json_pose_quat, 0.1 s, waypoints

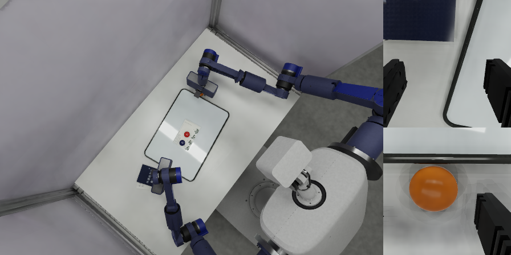R 594 -154 39, 0 0 -100, 98 21 0, 45. L 439 279 107, -1 0 -100, 44 -90 0, 40. Camera 380 164 1277, 10 -11 -99, -74 -67 0
{"right": {"position": [0.594, -0.154, 0.039], "rotation": [0.002, 0.627, 0.779, -0.001], "gripper": 0.045}, "left": {"position": [0.439, 0.279, 0.107], "rotation": [0.002, -0.974, -0.228, 0.003], "gripper": 0.040}}

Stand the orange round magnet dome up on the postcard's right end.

{"right": {"position": [0.594, -0.157, 0.037], "rotation": [0.002, 0.628, 0.778, 0.003]}, "left": {"position": [0.440, 0.276, 0.108], "rotation": [0.000, -0.974, -0.226, 0.000]}}
